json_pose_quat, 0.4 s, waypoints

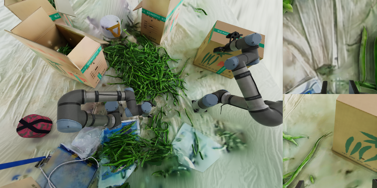R 382 -516 429, 49 -1 -87, -1 -100 1, 88. L -88 161 117, 0 0 -100, -43 -90 0, 33. Camera -295 231 1208, 37 -5 -93, -6 -100 3
{"right": {"position": [0.382, -0.516, 0.429], "rotation": [0.005, 0.968, -0.006, 0.252], "gripper": 0.088}, "left": {"position": [-0.088, 0.161, 0.117], "rotation": [0.001, 0.976, -0.218, -0.001], "gripper": 0.033}}

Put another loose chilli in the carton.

{"left": {"position": [-0.093, 0.097, 0.067], "rotation": [0.001, 0.973, -0.232, 0.000], "gripper": 0.032}}
